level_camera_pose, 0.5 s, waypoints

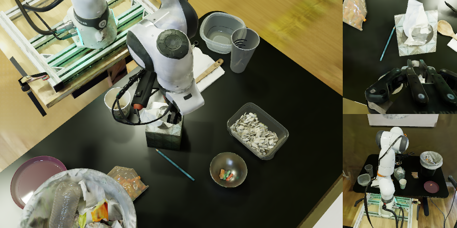R 22 950 492, 6 100 3, 28 -4 96, 20. Camera 1168, 0 89 46, 100 0 0
R505737373506600503528496596020

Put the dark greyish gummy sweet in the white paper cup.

R481738387501600498528501596000
